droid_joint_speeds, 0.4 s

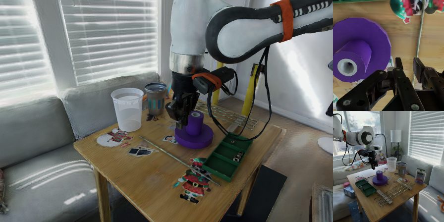R joints 111 -15 -97 -107 -18 109 32, 573 69 107, 1 -2 -100, 21 98 -2, 23. Camera 380 534 424, 41 -77 -48, -88 -48 2

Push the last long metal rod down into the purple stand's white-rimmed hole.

[0.29, -0.11, -0.23, -0.09, -0.13, 0.16, 0.16, 0.73]
